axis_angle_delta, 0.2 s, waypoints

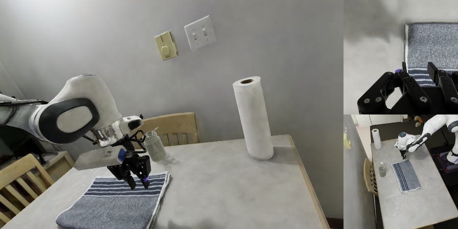R 610 -123 115, -2 -1 -100, -10 99 -1, 45. Camera 313 -486 439, 82 46 -33, 35 -87 -35

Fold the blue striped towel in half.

position: 1.3 0.2 -0.8; rotation: 0.47 -0.83 0.30 1.3; gripper: 4.5
